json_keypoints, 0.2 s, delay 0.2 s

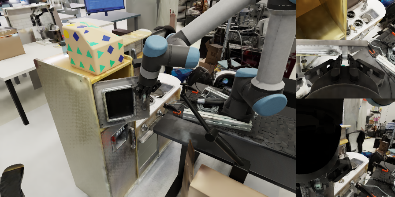R 355 340 405, 34 -22 -92, -56 -83 -1, 19. Camera -86 940 869, 48 -69 -54, -82 -57 0
{"arm": {"points": [314.8, 365.9, 514.5, 366.1, 355.7, 404.8, 344.4, 323.4, 404.5]}}

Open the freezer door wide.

{"arm": {"points": [297.2, 391.8, 514.4, 340.4, 366.4, 404.9, 326.9, 351.5, 404.9]}}
